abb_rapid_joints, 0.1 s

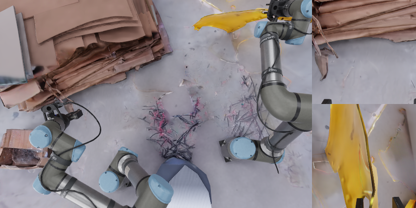R joints -112 -111 -80 -42 106 -90, 695 -727 349, 66 6 -75, 73 -30 61, 36. L joints -46 -53 -110 -84 71 40, 375 436 428, 51 1 -86, 1 -100 -1, 88. Camera 46 -30 1387, 26 4 -96, -24 -97 -10
T_ROB_R: MoveAbsJ [-112.4,-111.2,-79.6,-42.0,106.2,-90.3], vmax, fine, tool0;
T_ROB_R: g_MoveTo 36.3;
T_ROB_L: MoveAbsJ [-45.6,-52.8,-110.4,-84.4,71.1,40.0], vmax, fine, tool0;
T_ROB_L: g_MoveTo 87.6;

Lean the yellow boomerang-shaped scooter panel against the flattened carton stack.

T_ROB_R: MoveAbsJ [-115.8,-112.9,-79.2,-39.8,112.3,-90.9], vmax, fine, tool0;
T_ROB_R: g_MoveTo 34.1;
